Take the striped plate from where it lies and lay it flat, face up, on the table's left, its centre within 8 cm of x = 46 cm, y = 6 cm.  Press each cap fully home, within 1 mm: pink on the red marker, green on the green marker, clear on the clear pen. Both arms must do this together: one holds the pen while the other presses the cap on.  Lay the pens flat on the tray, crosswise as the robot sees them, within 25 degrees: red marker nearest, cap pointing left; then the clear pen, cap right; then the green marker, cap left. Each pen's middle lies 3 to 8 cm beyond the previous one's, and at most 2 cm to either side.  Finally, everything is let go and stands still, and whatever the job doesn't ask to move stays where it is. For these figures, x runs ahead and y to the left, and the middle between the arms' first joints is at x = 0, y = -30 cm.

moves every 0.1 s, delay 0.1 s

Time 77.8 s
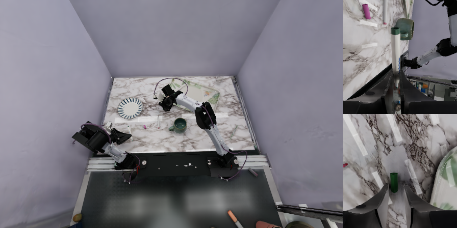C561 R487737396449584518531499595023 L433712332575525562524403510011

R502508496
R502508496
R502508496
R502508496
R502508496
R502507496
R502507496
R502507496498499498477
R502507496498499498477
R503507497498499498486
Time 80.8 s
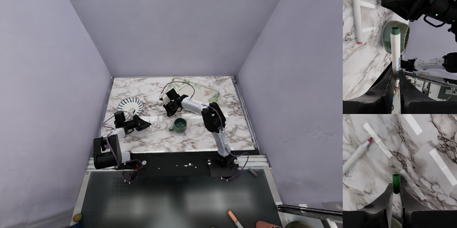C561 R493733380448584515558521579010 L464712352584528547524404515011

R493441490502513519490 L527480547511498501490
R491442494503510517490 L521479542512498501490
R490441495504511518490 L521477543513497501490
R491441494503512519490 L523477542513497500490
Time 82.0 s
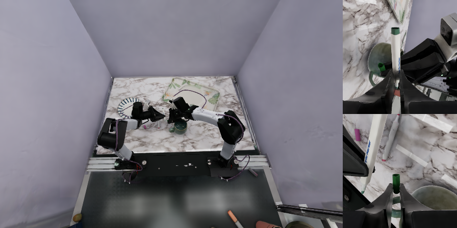C561 R495721359437574524576551541010 L488712367585531542527405515011

R495450494501517518490 L499479519513497498490
R495452497502515517490 L499480516512497498490
R496454496503514517490 L499484512510498498490
R496454497504512516490 L499490507507499498490
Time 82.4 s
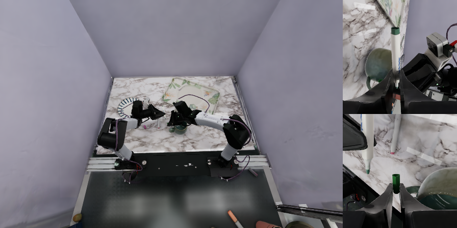C561 R496718353436572528577559525010 L488709371585528546526404510011

R496454501505510515490 L499493504504499499490
R493457506506509514490 L500496502
R491460509506508513490
R489463510506507513490
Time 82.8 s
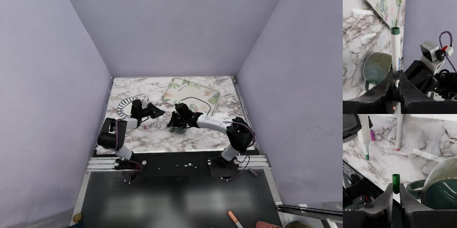C561 R495716350436570531576563517010 L487707373584525548525403506011

R488465510506507512490
R490466511506505512490
R493468510507504510490
R495469510507503509490
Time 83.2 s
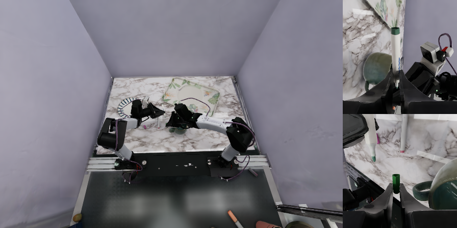C561 R493715351435568533575565513010 L487707373584525548525403505011

R496470510507502509490
R496471509507502508490
R496470509507502508490
R497472508507502508490
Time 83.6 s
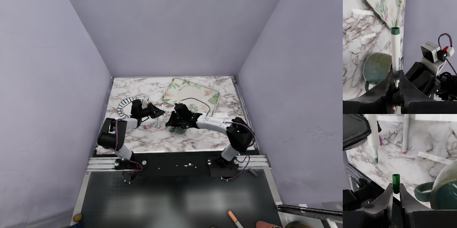C561 R492714351434567534574566512010 L487707373584525548525403505011

R498474507506501507490
R499479505505501505490
R500489503503501503490
hold
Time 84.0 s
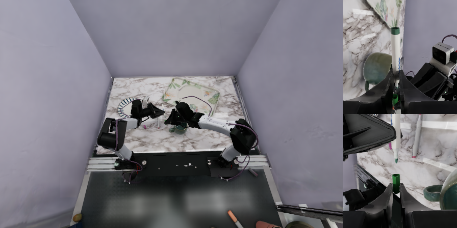C561 R491707353430560539569570516010 L487707373584525548525403506011

R502505500
R502506500
R502506499
R501506498
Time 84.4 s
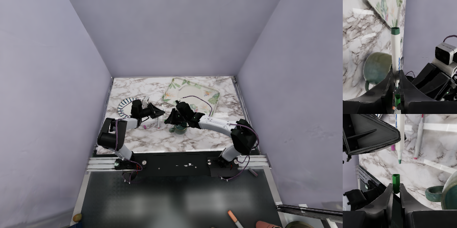C561 R491706353430559539569571516010 L487707372584525548525403506011

R501505498
R501504499
R500502500
R500502500
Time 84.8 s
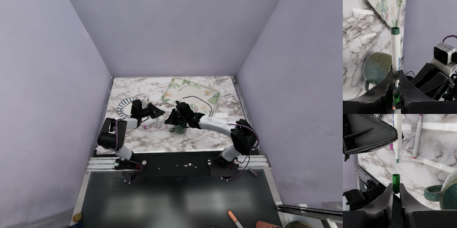C561 R491707353430560539569571516010 L487707372584525548525403506011

R500502500
hold
R500502502
R500501502500501499490 L500499499501501499490
R500500504500502500490 L501499499
R499500505501503500490 L501498498
R499499507501503500490 L501498498501502499490
R499498507501504500490 L501497498
R499498507501503501490 L502497498
